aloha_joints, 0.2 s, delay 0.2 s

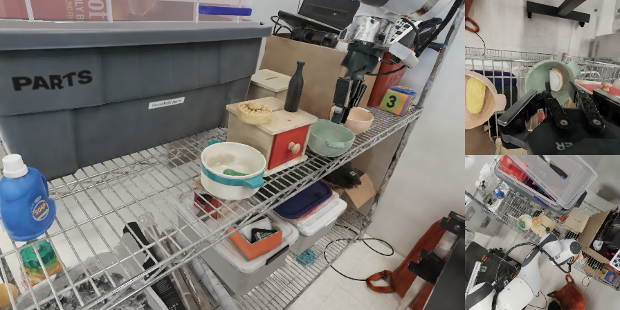R joints -34 56 13 -74 -1 120 -33, 655 -254 93, -7 24 -97, -14 96 25, 38. Camera 357 382 353, 61 -60 -51, -65 -75 10
[-0.597, 0.974, 0.234, -1.288, -0.015, 2.087, -0.582, 0.43]

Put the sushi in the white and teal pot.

[-0.597, 1.011, 0.242, -1.247, 0.018, 2.081, -0.628, 0.43]
